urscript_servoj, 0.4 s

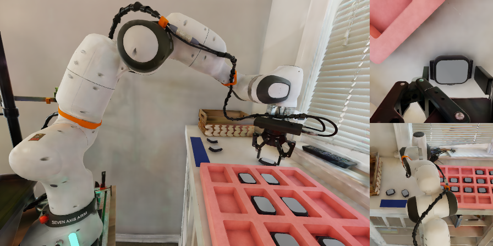R joints -11 25 0 -87 0 113 -38, 674 -123 18, 0 0 -100, -45 89 0, 68. Camera 150 -474 286, 39 89 -26, 92 -38 7
servoj([-0.1885, 0.4382, 0.0080, -1.5180, 0.0027, 1.9745, -0.6601])
rq_move(58)

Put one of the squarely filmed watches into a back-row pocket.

servoj([-0.1874, 0.4318, 0.0072, -1.5238, 0.0004, 1.9745, -0.6542])
rq_move(59)
